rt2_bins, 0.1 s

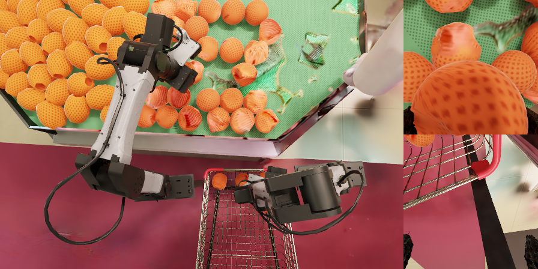R -25 -128 -118, 3 -35 -93, 96 -24 12, 93. L 323 152 186, 21 -20 -96, -69 -73 0, 73. Camera 15 30 896, 17 11 -98, -7 -99 -12

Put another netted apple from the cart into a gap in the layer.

0 121 125 105 130 129 136 0 148 129 122 130 129 132 75
